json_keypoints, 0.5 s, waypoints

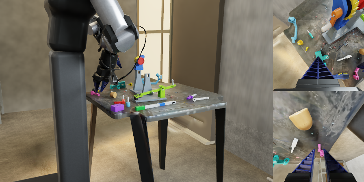R 124 126 29, -16 31 -94, -95 -32 5, 29. L 302 266 138, 48 -27 -84, -56 -83 -6, 0. Camera -218 -1180 325, 39 90 -22, 92 -40 0
{"right": {"points": [142.4, 89.4, 141.3, 146.7, 133.9, 27.3, 100.4, 118.2, 29.9]}, "left": {"points": [244.7, 297.9, 238.1, 296.5, 257.7, 137.1, 307.8, 274.2, 138.3]}}

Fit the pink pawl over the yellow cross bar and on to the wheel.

{"right": {"points": [139.5, 93.7, 127.7, 143.2, 138.0, 13.7, 97.9, 122.6, 16.2]}, "left": {"points": [244.7, 297.9, 238.1, 296.6, 257.7, 137.2, 307.9, 274.2, 138.3]}}
